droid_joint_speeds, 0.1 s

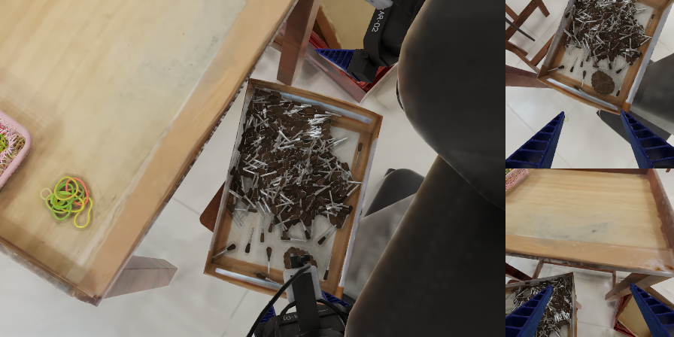R joints 49 -21 14 -142 -6 31 -88, 234 -223 88, 79 11 -60, 15 -99 1, 103. L joints 44 34 -33 -132 5 43 110, 80 132 -30, 34 -34 -88, -75 -66 -3, 76. Camera 158 128 901, 8 -14 -99, -86 -51 0

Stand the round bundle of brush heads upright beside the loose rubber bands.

[0.00, 0.00, 0.00, 0.00, 0.00, 0.00, 0.00, 0.00, -0.13, -0.04, -0.06, 0.06, 0.00, 0.20, 0.02, 0.27]
